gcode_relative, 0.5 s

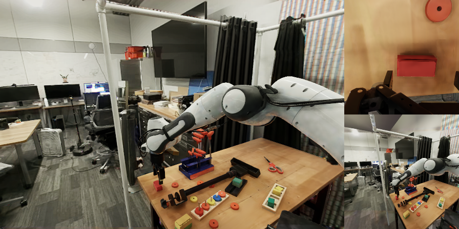R 745 -37 51, -1 0 -100, -93 37 0, 82. Camera 125 468 606, 69 -69 -24, -71 -70 -2

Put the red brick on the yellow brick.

G91 G1 X1.1 Y0.7 Z-28.6 A0.0 B0.0 C0.0 S82.3
